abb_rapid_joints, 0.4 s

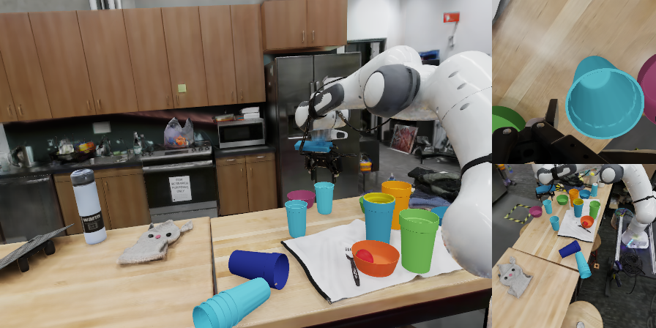R joints -15 45 12 -67 -9 111 56, 744 -104 131, -2 1 -100, 87 50 -2, 88. Camera -207 435 493, 94 -23 -24, -26 -96 -9
MoveAbsJ [-15.5,44.6,11.6,-66.8,-8.8,110.6,55.5], vmax, fine, tool0;
g_MoveTo 87.9;

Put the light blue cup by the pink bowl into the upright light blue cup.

MoveAbsJ [-15.7,44.8,11.6,-69.2,-9.1,114.3,55.6], vmax, fine, tool0;
g_MoveTo 88.2;
